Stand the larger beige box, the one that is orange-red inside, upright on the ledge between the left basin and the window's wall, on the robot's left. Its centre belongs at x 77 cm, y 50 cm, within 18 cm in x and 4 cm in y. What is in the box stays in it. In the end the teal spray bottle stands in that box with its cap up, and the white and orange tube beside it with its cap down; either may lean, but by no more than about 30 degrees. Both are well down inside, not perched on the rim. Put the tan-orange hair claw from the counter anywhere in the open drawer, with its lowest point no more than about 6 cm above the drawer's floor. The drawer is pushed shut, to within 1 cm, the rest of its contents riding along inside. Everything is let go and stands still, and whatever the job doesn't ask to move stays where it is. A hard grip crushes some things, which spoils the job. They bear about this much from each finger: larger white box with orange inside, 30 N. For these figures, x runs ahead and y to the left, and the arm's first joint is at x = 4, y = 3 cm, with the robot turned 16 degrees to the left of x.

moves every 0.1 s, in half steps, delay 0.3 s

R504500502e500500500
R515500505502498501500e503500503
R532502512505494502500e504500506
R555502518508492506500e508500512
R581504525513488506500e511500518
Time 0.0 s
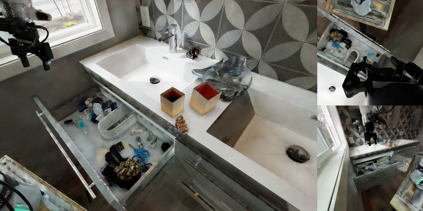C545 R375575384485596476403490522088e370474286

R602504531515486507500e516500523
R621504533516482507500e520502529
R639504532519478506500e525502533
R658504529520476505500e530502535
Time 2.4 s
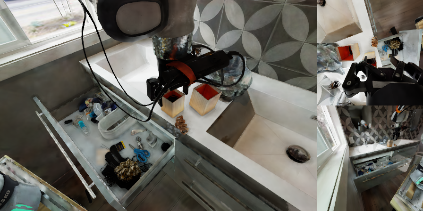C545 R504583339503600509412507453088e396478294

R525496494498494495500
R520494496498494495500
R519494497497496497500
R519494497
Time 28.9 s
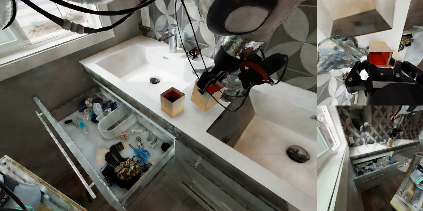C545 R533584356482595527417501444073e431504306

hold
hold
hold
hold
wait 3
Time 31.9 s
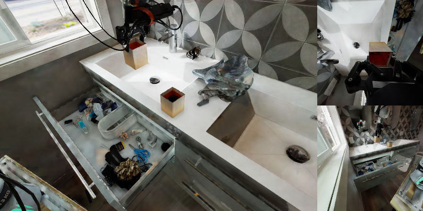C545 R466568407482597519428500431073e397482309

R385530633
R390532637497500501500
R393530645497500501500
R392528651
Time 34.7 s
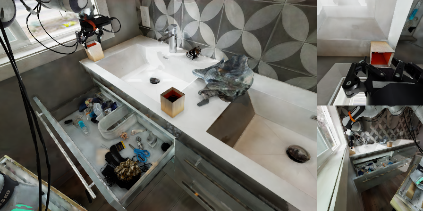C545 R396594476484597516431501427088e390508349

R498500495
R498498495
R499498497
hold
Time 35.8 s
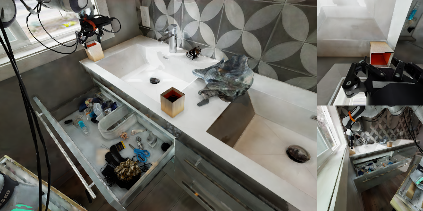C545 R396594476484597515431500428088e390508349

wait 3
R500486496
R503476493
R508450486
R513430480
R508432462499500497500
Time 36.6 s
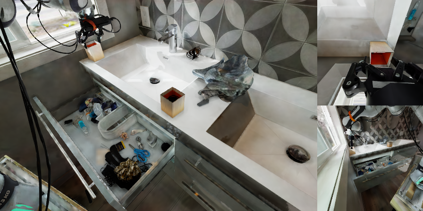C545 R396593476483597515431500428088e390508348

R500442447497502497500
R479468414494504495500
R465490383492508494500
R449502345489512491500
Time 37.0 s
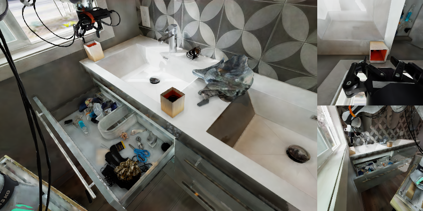C545 R398583473484597515431500428088e390504345

R441504320489516486500
R435512304490518484500
R434520295490518482500
R442546307491518481460
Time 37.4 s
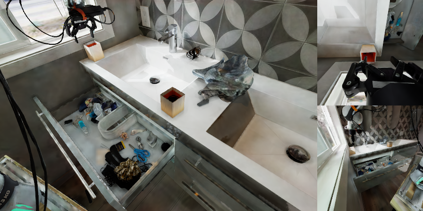C545 R393580460486598510429497429088e387494335

R452572325492518479460
R465610359492516479460
R473638389493514477460
R484662429494510480460
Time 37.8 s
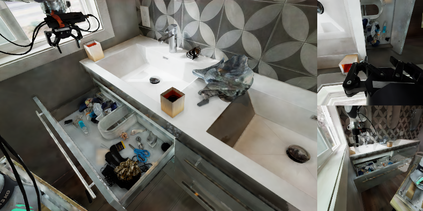C545 R383582434490600502424494435081e379482319

R489674460495508482460
R493682486496508485468
R493688501495506487477
R493692510494506489486
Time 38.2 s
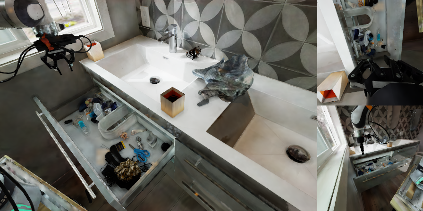C545 R378601416498600495420496441044e377480315

R493692515496506489495
R494674519498504490500
R496658524498504490500
R497626527501502492500
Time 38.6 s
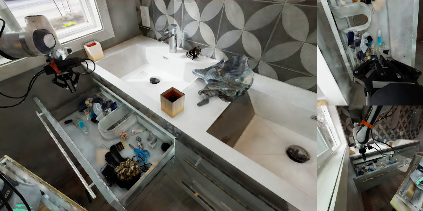C545 R377627413503599490417497444016e379487328

R496602529503500493500
R498572528505498494500
R497552525507498494500
R498532523507498494500
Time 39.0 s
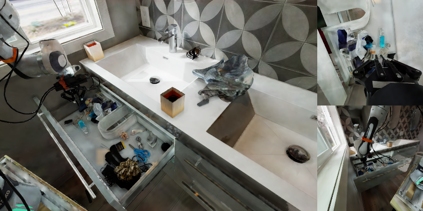C545 R376649412505599486416496446016e380498342

R500520520507498494500
R499514517506498496500
R499512517506498496500
R498512514506498496500
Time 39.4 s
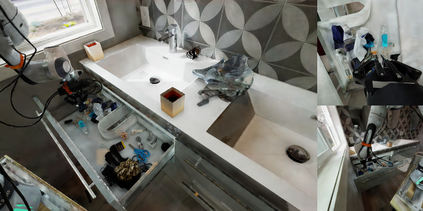C545 R376656413505599485416497447016e380503346

R498512514506498496500
R498512510504498495500
R497510507
R498506504
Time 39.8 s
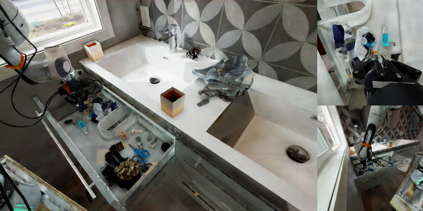C545 R376656414506599486416498446016e380503347

hold
hold
R502496501
hold
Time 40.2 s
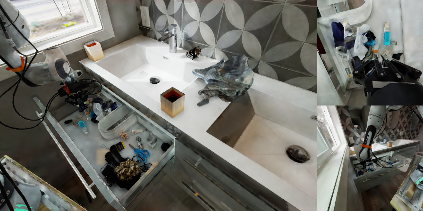C545 R376658415508599488416500446016e379504348

hold
hold
hold
hold
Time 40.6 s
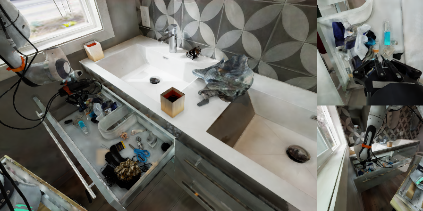C545 R376658416508599488416500446016e379504348

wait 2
R502508496
R502518496501500503500
R504532495
R504544495503502503500
R506548496
R505546498
R504540500
R503534503
R503524508
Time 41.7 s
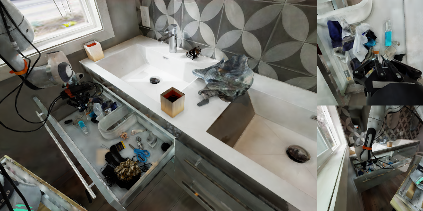C545 R376662415507599489416500446016e380507350

R503516508
R503510508
R501508507
R501508507
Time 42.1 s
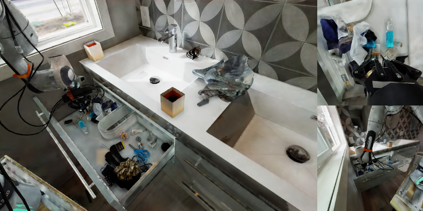C545 R377666414506599488416499446016e380509351

R502508505
R502508505
R501506503
hold
hold
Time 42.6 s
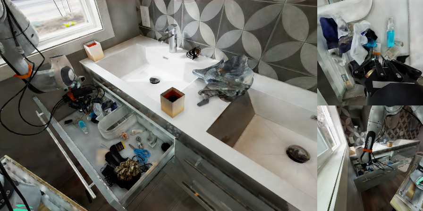C545 R377667415506599489416499446016e380510352

hold
hold
hold
R501498498500500500530
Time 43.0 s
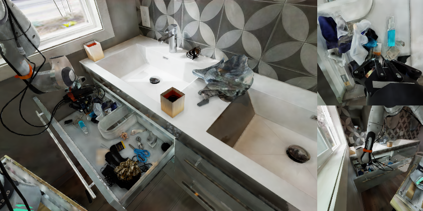C545 R377667415506599489415500447016e380510352

R501498498500500500530
R501498498500500500527
R501498498500500500518
R501498498500500500510
hold
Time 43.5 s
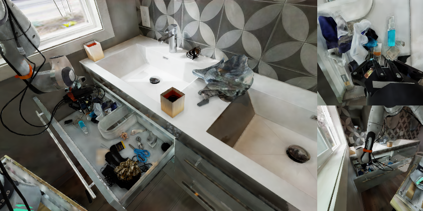C545 R377667415506599489415500447031e380510352

hold
hold
hold
hold
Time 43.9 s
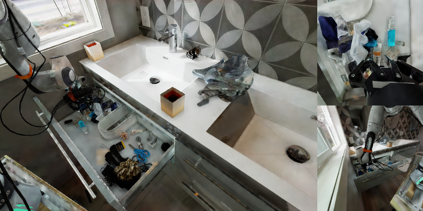C545 R377667415506599489415500447046e380510352

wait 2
R501504498497500497500
R499508497494500495500
R499514497488500492500
R498522499483500490500
R497528503482500487500
R495530506482498487500
R497530507483498488500
R497526507484500491500
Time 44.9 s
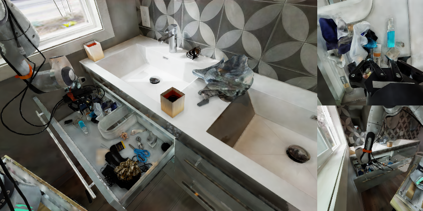C545 R377668414509599485415500447046e379511353

R499520506488500492500
R502514505491500496500
R501510503493500497500
R501506503495500498500
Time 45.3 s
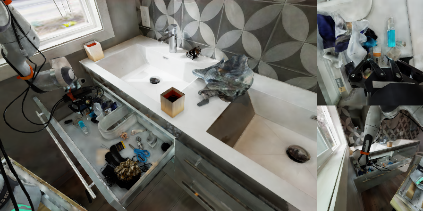C545 R376671414513597480416500446046e376515355

R499506502495500498500
R497504501
R497504501
R497504501
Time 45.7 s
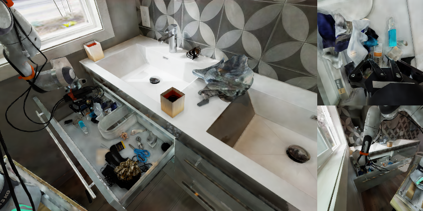C545 R377672415514597478416500447046e376517356

R498502499
hold
hold
hold
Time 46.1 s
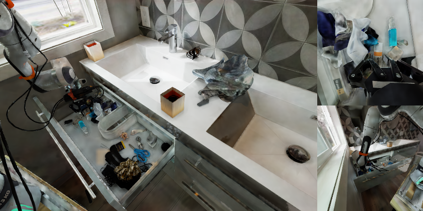C545 R377673415515596477416500446046e375518357

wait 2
R498498499500500500460
R498498499500500500460
R498498499500500500460
R498498499500500500468
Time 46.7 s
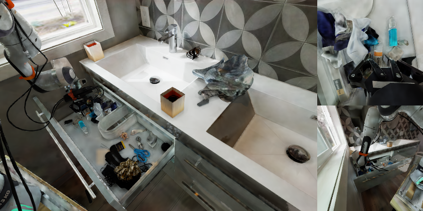C545 R377673415515596476416500446044e375518357

R498498499500500500468
R498498499500500500468
hold
hold
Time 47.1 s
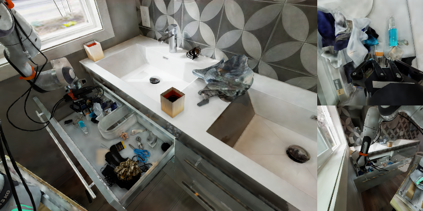C545 R377673415515596476416500446033e375518357

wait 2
R500494496496504498490
R497488492493508497490
R498486484491514496490
R501486478494518495490
R511486466495516496490
R521486454497512497490
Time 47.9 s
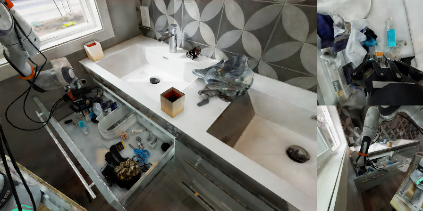C545 R376672414515595474414499448033e375518357

R525478445496508498490
R524468441496506498490
R516442450502504501490
R507422459505502502490
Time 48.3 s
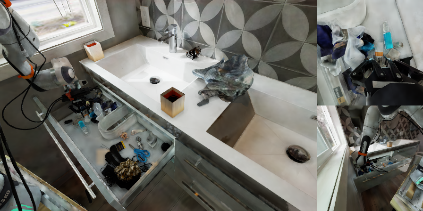C545 R377672410515594470411500455033e374517356

R498392475514496508490
R495374487523492512490
R496348494529488518490
R498330495534486522490
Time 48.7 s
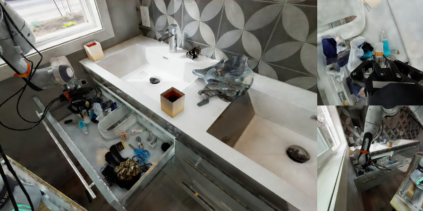C545 R380666405516594469410501456033e375510352

R510316492534486522490
R521310488532486521490
R528310486531486518490
R530314487532486517490
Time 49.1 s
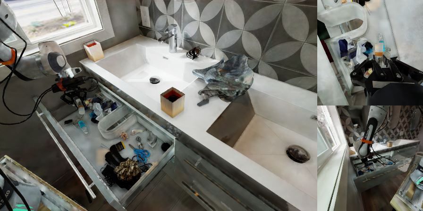C545 R379645407510598481411500454033e376495339

R531322494532484517490
R530326502533484519490
R531338525536484523490
R530348544541484525490
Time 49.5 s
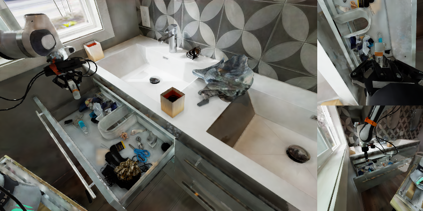C545 R382618410500600497413499450033e377481318

R531366578548482530490
R533380607552482535490
R534398638557480539490
R535414656558480541490
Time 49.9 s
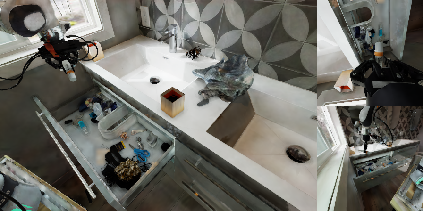C545 R385593416485597517416497446033e375476302

R536428670558480541490
R540438678558480541490
R542450679557482539490
R543458677554484535490
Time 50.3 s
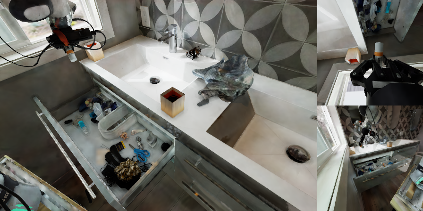C545 R386574433462582542421495439033e377476302

R543482662546488529490
R540500650538492524490
R536518624528494515490
R531526602521496512490
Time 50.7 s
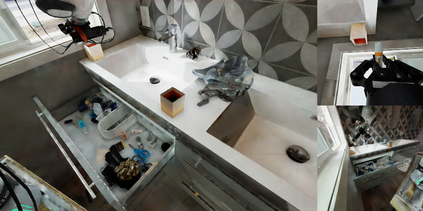C545 R388564456442557559427496432033e384482317

R529524577515498507490
R527518556512500503490
R527512538508500501490
R524506524507500499490
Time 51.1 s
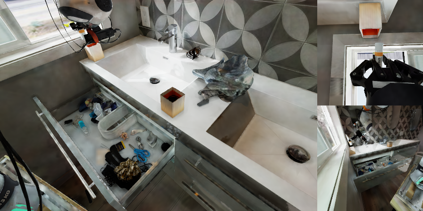C545 R390565472436543563429497430033e390490330

R524506515
R522506510
R523508508
R521510507
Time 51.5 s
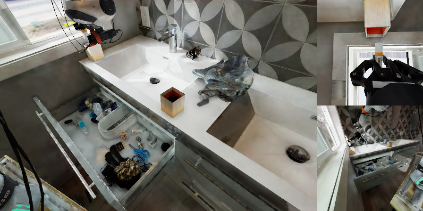C545 R391566477435540564429498429033e392493334

R519510506
R514508504
R505506502
R499502502
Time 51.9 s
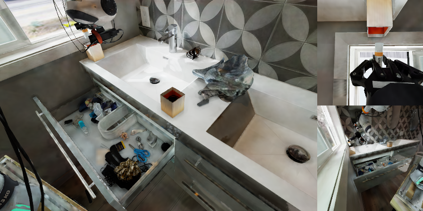C545 R392566477435540565429499429033e393494334

hold
hold
hold
hold
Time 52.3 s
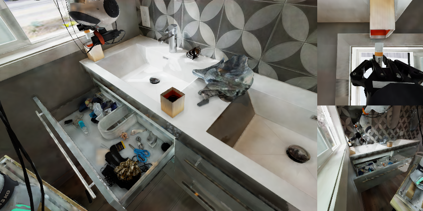C545 R394567478435539565429500429033e394495335

hold
R497510501
R493520506
R492536507
R491550509500502500490
R496560509
R498562510
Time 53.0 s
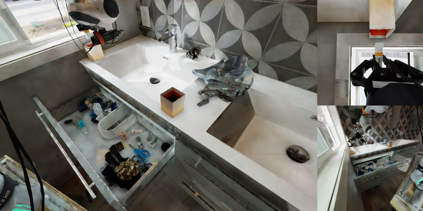C545 R393568478435539565429500429033e394495335

R500556509
R503550508
R503540508
R503534508
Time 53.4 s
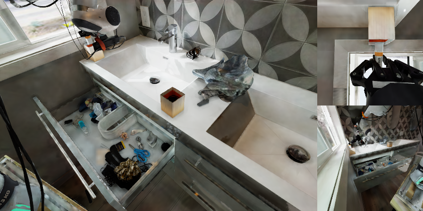C545 R392576478434539564430499429033e395498338

R503528508
R505526509
R505516509
R505510509
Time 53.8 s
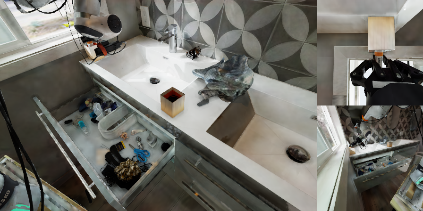C545 R392582478434539564430499428033e396500340

R505504509
R505502509
R505502509
R505502509
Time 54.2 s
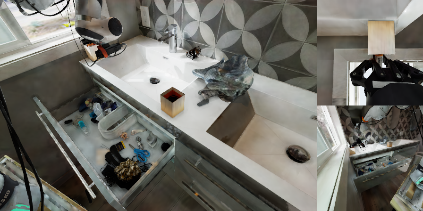C545 R392585478434539564430499428033e396501341

R504502506
R503502503
hold
hold
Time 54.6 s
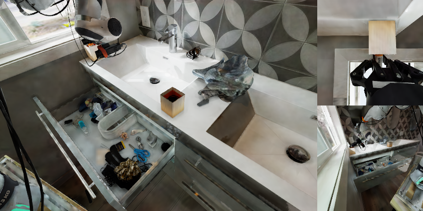C545 R392585479435539565429500429033e396501341

hold
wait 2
R500500500500500500515
R500500500500500500515
R500500500498500499515
